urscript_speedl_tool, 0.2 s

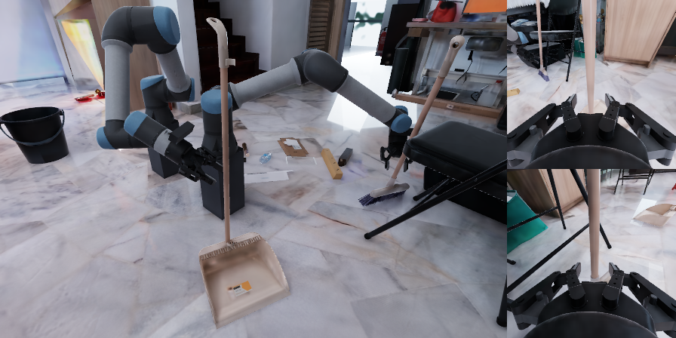R 618 556 986, -23 62 -75, -95 3 32, 58. L -113 402 675, 84 48 -26, -31 5 -95, 59. Camera 770, 0 49 87, 100 0 0

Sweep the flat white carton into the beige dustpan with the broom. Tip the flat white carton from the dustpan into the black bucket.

speedl(in_tool([-0.001, 0.000, 0.033, 0.04, 0.04, -0.02]), a=5) # right
rq_move(200) # right
speedl(in_tool([-0.002, -0.001, 0.042, -0.03, 0.00, 0.02]), a=5) # left
rq_move(198) # left
